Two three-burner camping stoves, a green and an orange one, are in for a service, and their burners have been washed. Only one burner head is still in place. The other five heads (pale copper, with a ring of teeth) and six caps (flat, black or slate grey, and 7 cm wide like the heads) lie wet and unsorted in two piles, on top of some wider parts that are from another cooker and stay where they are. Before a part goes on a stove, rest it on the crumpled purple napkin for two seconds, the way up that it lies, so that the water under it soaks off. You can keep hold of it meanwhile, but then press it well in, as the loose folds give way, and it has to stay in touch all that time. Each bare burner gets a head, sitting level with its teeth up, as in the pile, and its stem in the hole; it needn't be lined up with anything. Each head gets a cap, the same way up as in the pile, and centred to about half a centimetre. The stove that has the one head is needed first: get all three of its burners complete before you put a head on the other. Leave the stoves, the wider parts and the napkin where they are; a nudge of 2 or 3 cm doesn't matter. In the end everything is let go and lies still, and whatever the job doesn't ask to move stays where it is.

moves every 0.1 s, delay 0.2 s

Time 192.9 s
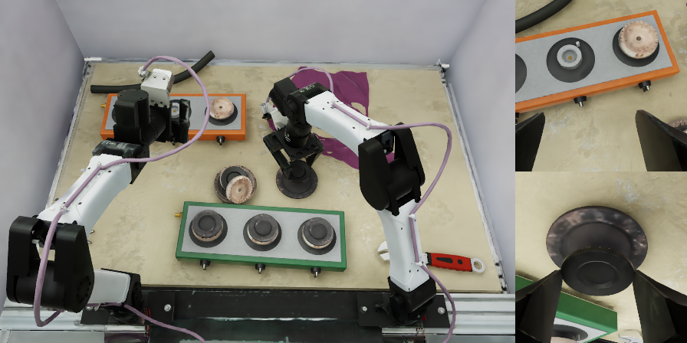C561 R524734385492600504584504553069 L446699401519546586598500478087

hold
R498505500
R498509499
R498510499
R496510501
R494509504
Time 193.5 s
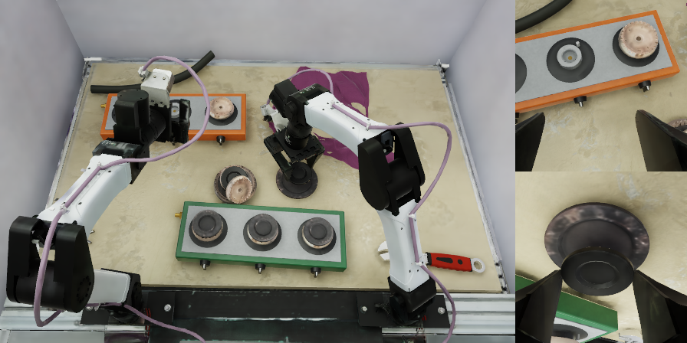C561 R525736383493600502584505553069 L446699401519546586598500478087

R494509504503500501490
R495508504503500501490
R495509504
R495509505503500501490
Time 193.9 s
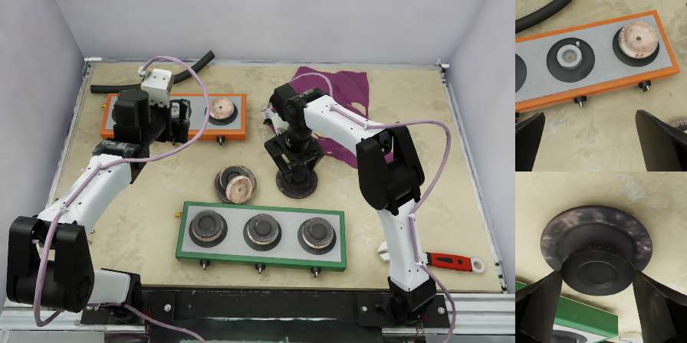C561 R525738383494600502584505553069 L446699401519546586598500478087

R495508505503500501490
R495506504
R496503504
R495501504
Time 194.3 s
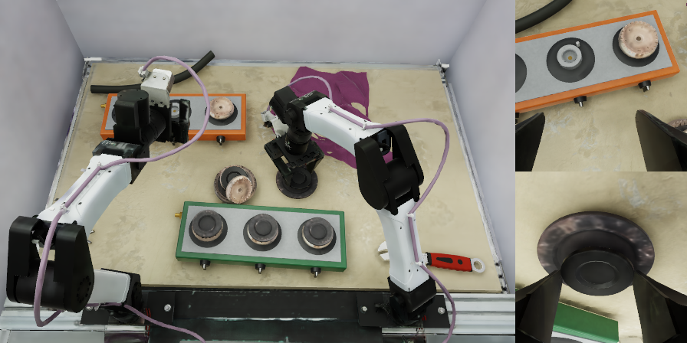C561 R525740383494600502584505553069 L446699401519547586598500478087

R495501504
R496501504
R496501503
R497500502
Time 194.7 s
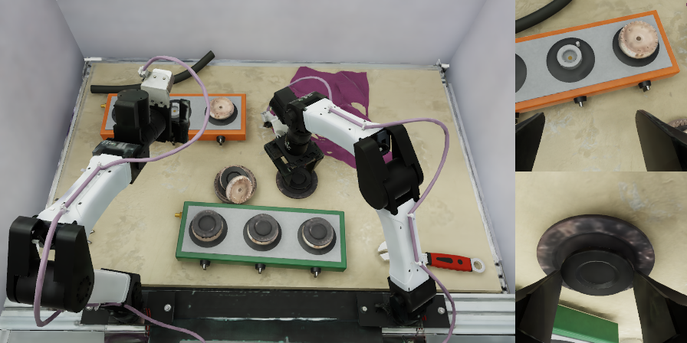C561 R525741383493600502584505553069 L446699401519547586598500478087

R498500501
hold
hold
hold
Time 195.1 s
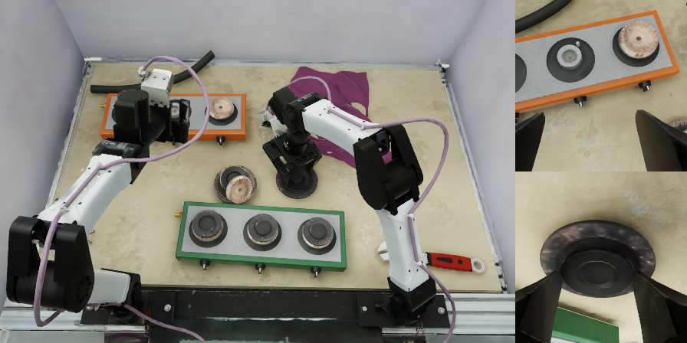C561 R524741384492600504584504554069 L446699401519547586598500478087

hold
R501500500500501500520
R501500500500501500520
R501500500500501500517
hold
